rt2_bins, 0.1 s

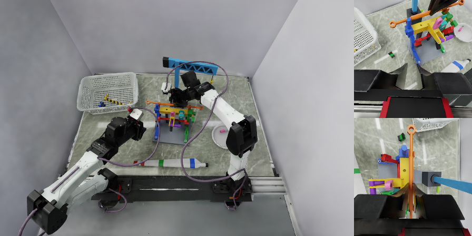R 383 -9 186, 21 67 -71, 98 -12 17, 12. L 247 152 177, 75 -49 -45, -52 -85 4, 28. Camera -150 -2 952, 50 -2 -86, 0 -100 2

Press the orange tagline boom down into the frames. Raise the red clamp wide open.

0 128 128 126 128 128 128 255 128 128 128 128 128 128 171
